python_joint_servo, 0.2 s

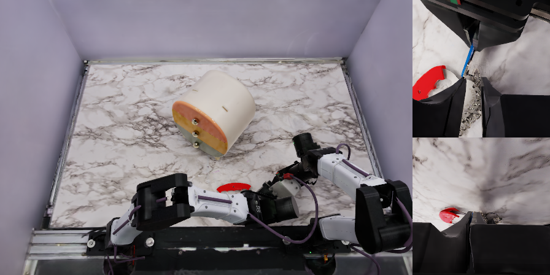R joints 10 74 32 -41 -18 74, 170 -186 30, 5 33 -94, -89 -42 -19, 3. L joints -85 120 79 -19 -36 -24, 136 -145 31, 63 -35 -69, -68 -69 -27, 21. Camera -164 38 965, 49 0 -87, -1 -100 0
right.servo_j([0.170, 1.295, 0.558, -0.712, -0.312, 1.296])
right.gripper.move(0.003)
left.servo_j([-1.477, 2.093, 1.387, -0.339, -0.628, -0.417])
left.gripper.move(0.021)

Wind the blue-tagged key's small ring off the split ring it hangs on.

right.servo_j([0.156, 1.304, 0.564, -0.715, -0.315, 1.273])
right.gripper.move(0.000)
left.servo_j([-1.476, 2.092, 1.384, -0.331, -0.616, -0.414])
